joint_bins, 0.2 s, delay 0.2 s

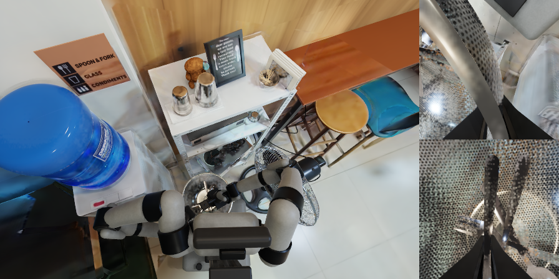R joints -49 21 -115 -96 14 20 -13, 130 37 -545, -24 41 -88, 87 49 -1, 6. L joints -20 69 -110 -115 -77 42 -16, 95 155 -544, 35 -21 -91, -53 76 -38, 12. Camera 36 56 680, 36 -2 -93, -3 -100 1

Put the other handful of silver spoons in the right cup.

110 135 126 105 129 140 132 0 128 128 128 128 128 128 128 0
